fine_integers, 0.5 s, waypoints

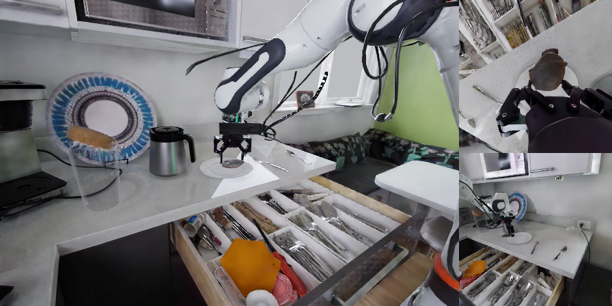R 665 107 68, 7 -5 -100, 40 92 -1, 79. Camera -35 529 382, 82 -48 -32, -49 -87 4
66451,10703,6758,6219,30006,-469,7873

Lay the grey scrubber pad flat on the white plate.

74538,8458,5637,3637,30975,-167,6176
